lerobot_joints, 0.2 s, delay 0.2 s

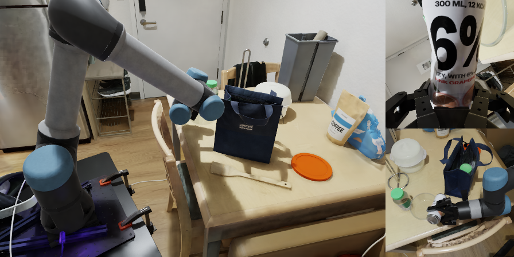R joints -193 -69 107 -14 25 -86, 577 239 182, 56 81 -18, -47 13 -87, 54. Camera 55 -607 675, 46 68 -57, 84 -55 2
{"j1.pos": -192.5, "j2.pos": -68.5, "j3.pos": 107.4, "j4.pos": -13.6, "j5.pos": 24.5, "j6.pos": -85.6, "grip.pos": 63}

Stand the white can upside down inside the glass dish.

{"j1.pos": -189.2, "j2.pos": -70.0, "j3.pos": 106.2, "j4.pos": -14.7, "j5.pos": 28.5, "j6.pos": -61.7, "grip.pos": 63}
